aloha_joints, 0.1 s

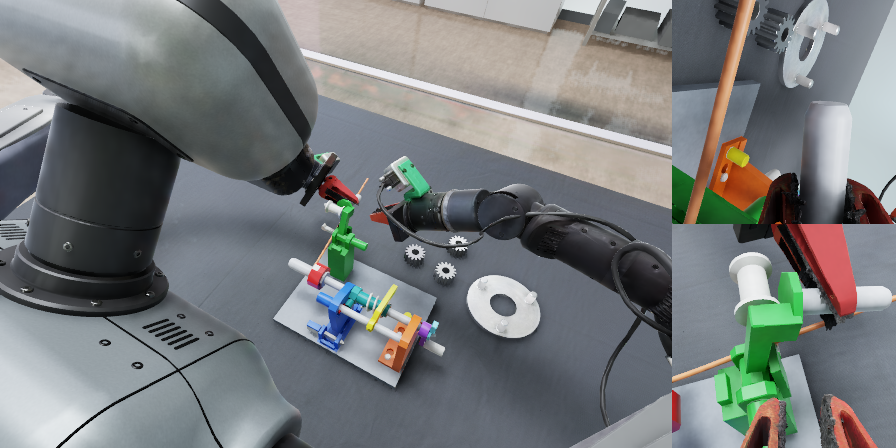R joints 28 139 -68 2 -32 -9, 442 -35 187, 10 81 -57, 96 -23 -16, 11. L joints -21 142 -83 -33 26 -46, 473 43 150, 11 -89 -44, 31 -39 87, 14. Camera 4 -197 696, 57 33 -76, 50 -87 0
[-0.365, 2.476, -1.454, -0.571, 0.447, -0.810, 0.16, 0.490, 2.432, -1.192, 0.038, -0.563, -0.156, 0.13]

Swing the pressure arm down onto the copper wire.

[-0.352, 2.425, -1.341, -0.373, 0.340, -0.854, 0.00, 0.490, 2.432, -1.192, 0.038, -0.563, -0.156, 0.12]
